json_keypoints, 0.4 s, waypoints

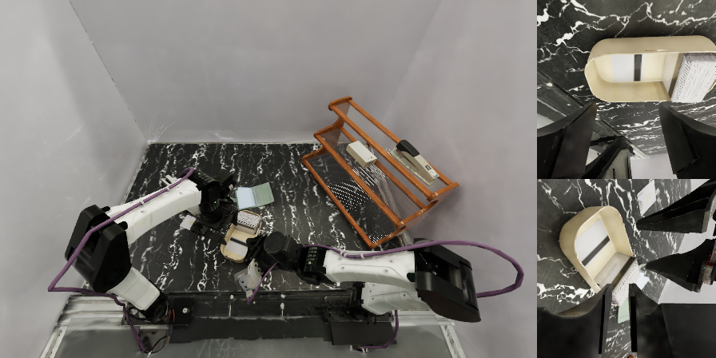R 166 28 122, 30 79 -54, 43 40 81, 19. L 217 106 109, 0 0 -100, 92 -39 0, 68. Camera -110 -20 812, 62 -2 -79, -1 -100 1
{"right": {"points": [129.9, -65.9, 187.4, 157.3, 20.7, 106.6, 173.8, 36.0, 137.9]}, "left": {"points": [217.4, 105.8, 229.4, 257.8, 88.7, 109.3, 176.3, 122.8, 109.5]}}

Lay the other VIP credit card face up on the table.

{"right": {"points": [119.4, -85.7, 178.6, 153.6, 1.7, 101.4, 161.6, 19.5, 134.8]}, "left": {"points": [216.3, 80.2, 195.1, 258.6, 61.3, 76.0, 176.8, 94.7, 74.4]}}
